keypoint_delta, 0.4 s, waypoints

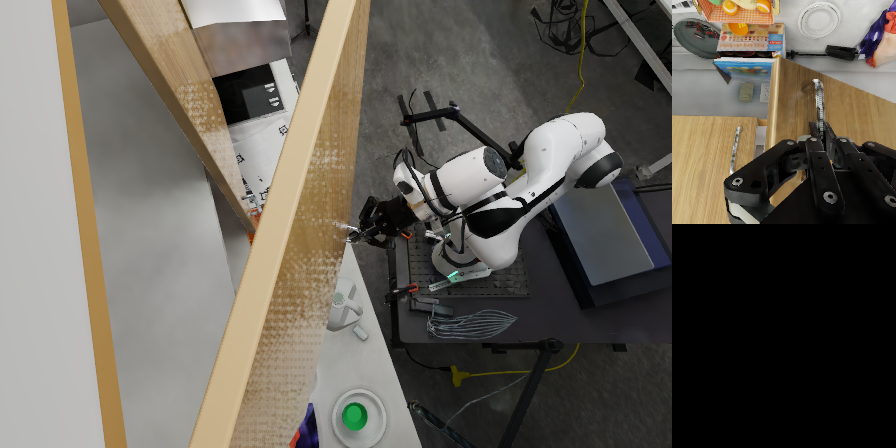R 46 882 283, -73 65 -21, 29 2 -96, 10. Camera 1474, 0 94 33, 100 0 0

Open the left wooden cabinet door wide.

R572500461501501510491499526
